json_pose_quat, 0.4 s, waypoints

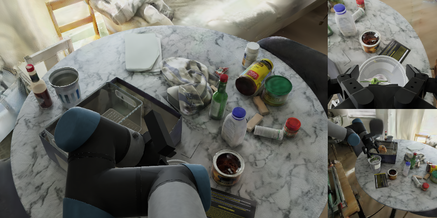R 467 -158 188, -5 -64 -76, -100 2 5, 85. Camera 146 -10 806, 62 -22 -76, -33 -94 0
{"arm": {"position": [0.467, -0.158, 0.188], "rotation": [0.260, 0.663, -0.665, 0.225], "gripper": 0.085}}

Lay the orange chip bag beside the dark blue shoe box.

{"arm": {"position": [0.532, -0.139, 0.184], "rotation": [0.244, 0.793, -0.541, 0.136]}}
